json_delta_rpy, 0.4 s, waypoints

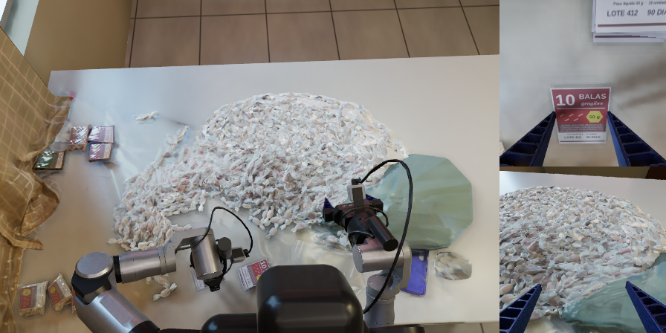R 438 -226 187, 81 11 -58, 14 -99 1, 103. L 258 186 18, 0 -1 -100, -96 -29 0, 66. Camera 22 56 1291, 43 0 -90, -4 -100 -1

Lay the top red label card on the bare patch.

{"left": {"position": {"x": -0.4, "y": -0.1, "z": -2.0}, "rotation": {"roll": 0.1, "pitch": 0.0, "yaw": 0.1}, "grip": 0.59}}
